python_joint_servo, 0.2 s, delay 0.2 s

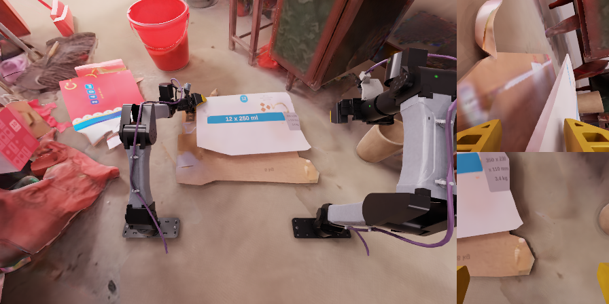R joints -13 78 97 -84 -5 -10, 276 -357 297, 44 0 -90, -2 -100 -1, 93. L joints -1 143 99 14 63 -42, 574 154 67, 37 -90 -24, -23 -34 91, 43. Camera -125 19 770, 51 1 -86, 1 -100 -1
right.servo_j([-0.223, 1.362, 1.695, -1.460, -0.096, -0.177])
right.gripper.move(0.093)
left.servo_j([-0.011, 2.504, 1.726, 0.241, 1.104, -0.728])
left.gripper.move(0.043)

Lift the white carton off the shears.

left.servo_j([-0.009, 2.505, 1.735, 0.252, 1.105, -0.727])
left.gripper.move(0.000)
